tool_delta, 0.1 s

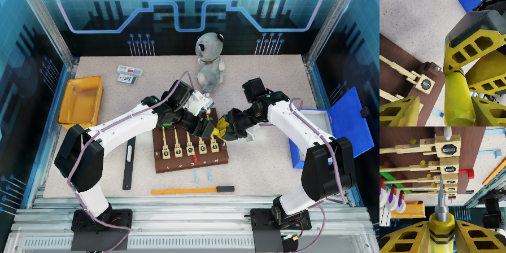R 103 796 438, -70 72 -2, 3 0 -100, 21. L 60 784 440, 73 68 2, 52 -54 -67, 43. Camera 956, 0 87 50, 100 0 0

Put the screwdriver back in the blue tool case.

R500501499500500500479 L502511456498502503501
